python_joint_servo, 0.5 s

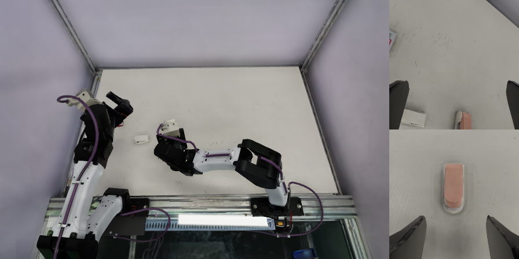R joints 72 115 71 9 51 28, 273 120 88, 90 24 -35, 26 -96 2, 55. L joints -5 48 48 -21 -16 -38, 307 304 261, 92 20 -34, 35 -80 49, 88. Camera -161 10 946, 48 1 -88, 0 -100 -1
right.servo_j([1.250, 2.014, 1.234, 0.156, 0.887, 0.484])
right.gripper.move(0.055)
left.servo_j([-0.085, 0.834, 0.830, -0.361, -0.271, -0.658])
left.gripper.move(0.088)

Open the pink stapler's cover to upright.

right.servo_j([1.229, 2.074, 1.252, 0.213, 0.869, 0.464])
right.gripper.move(0.054)
